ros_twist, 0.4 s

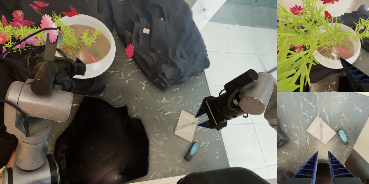R 323 -294 139, 0 0 -100, -98 -21 0, 30. L 540 221 221, 80 -12 -58, -14 -99 1, 103. Camera 161 196 851, 35 -31 -88, -12 -95 29

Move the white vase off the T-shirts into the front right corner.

right_twist: {linear: {x: 0.005, y: -0.011, z: -0.056}, angular: {x: 0.00, y: 0.00, z: 0.00}}
right_gripper: {position: 0.028}
left_twist: {linear: {x: 0.000, y: 0.000, z: 0.000}, angular: {x: 0.00, y: 0.00, z: 0.00}}
left_gripper: {position: 0.103}
